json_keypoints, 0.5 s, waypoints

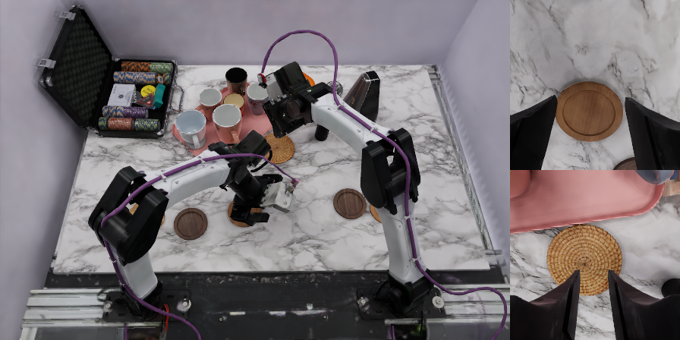R 463 -32 74, 42 32 -85, 58 -81 -2, 30. L 228 37 50, -16 -48 -86, -95 32 -1, 74. Camera -165 47 947, 49 -1 -87, -1 -100 0
{"right": {"points": [412.1, -70.1, 175.1, 448.5, -11.4, 73.9, 477.5, -51.8, 73.1]}, "left": {"points": [247.1, 95.4, 153.0, 183.9, 52.5, 49.2, 272.6, 22.1, 50.1]}}

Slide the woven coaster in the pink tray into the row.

{"right": {"points": [420.7, -58.3, 165.5, 458.3, 2.1, 65.6, 488.5, -38.0, 65.4]}, "left": {"points": [242.8, 106.8, 177.2, 179.2, 61.3, 74.6, 269.9, 35.8, 73.1]}}
